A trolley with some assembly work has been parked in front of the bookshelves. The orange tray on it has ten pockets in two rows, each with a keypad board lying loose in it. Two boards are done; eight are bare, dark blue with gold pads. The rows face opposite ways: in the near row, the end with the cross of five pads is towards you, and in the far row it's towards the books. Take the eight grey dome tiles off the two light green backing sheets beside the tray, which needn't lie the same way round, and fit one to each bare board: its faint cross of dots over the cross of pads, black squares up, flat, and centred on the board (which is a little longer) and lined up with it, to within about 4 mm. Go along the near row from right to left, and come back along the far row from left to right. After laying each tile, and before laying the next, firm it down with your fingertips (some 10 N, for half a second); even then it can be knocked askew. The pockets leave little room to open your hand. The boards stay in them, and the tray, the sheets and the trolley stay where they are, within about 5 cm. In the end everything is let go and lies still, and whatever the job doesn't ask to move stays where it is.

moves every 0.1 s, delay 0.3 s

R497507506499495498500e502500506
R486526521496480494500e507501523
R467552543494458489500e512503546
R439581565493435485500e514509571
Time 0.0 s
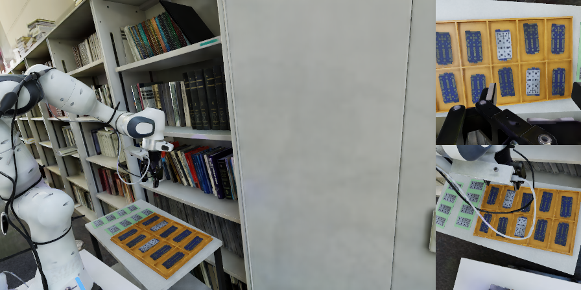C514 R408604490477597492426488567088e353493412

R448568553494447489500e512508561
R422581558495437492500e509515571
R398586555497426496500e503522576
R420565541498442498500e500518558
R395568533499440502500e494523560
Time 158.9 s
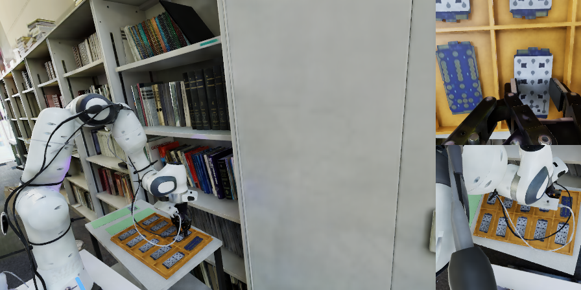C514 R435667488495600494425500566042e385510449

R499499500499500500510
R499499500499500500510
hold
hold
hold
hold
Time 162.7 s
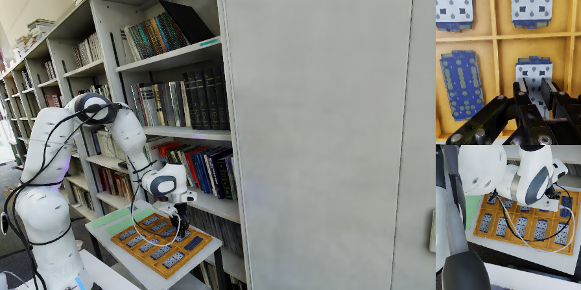C514 R434667486493599491425501566024e385509448

R503522507
R503522507
R503522507
R503522507
R503522507
R503522507
R503522507
R503522507
R503522507
R503522507
R503522507
R503522507
R503522506
R503522507
R504508508
R505493509
R505487509
R505480508
R499478510501505499500
R492478511501510500500
R483482517500515500536
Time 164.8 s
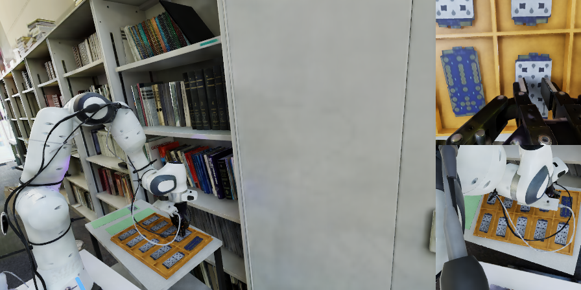C514 R435665487494600492425501566024e384509447

R474486523500517500536
R466491530500519500534
R462495533500519500524
R461498535500520501514
R461500535501520501505
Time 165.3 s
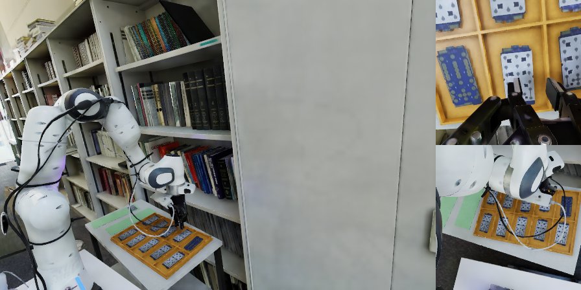C514 R432658492494600494433501575040e380505445

R461501535501520501500
R462501536501520501500
R462501537501520501500
R462501539501521501500
R463501541502521501500
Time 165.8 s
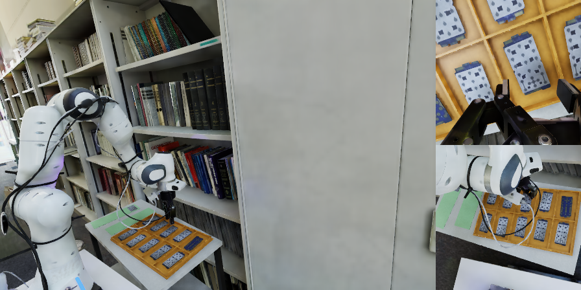C514 R419657503494600494451502587060e374504447

R463502542502521501500
R463503542501520501500
R464504542501520501500
R464506542501520501500
R463507542501521501500
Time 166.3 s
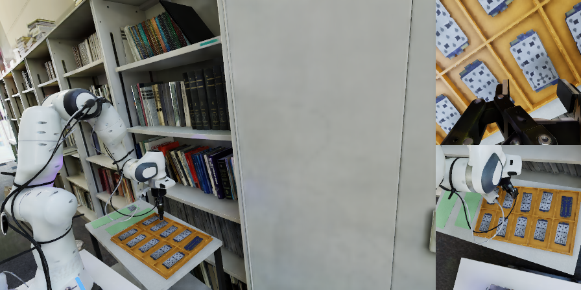C514 R405656514493600496472502596060e369505450

R463509542501521501500
R463510542500521502500
R463510543500520502500
R464510543500520502500
R463510542500520502500
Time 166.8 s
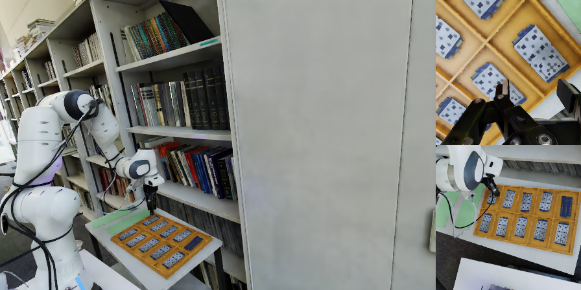C514 R393655525493600498491501600060e364505453

R462510541500520502500
R462510541499521502500
R462510541499521502500
R463511541499521501500
R463511541499520501500
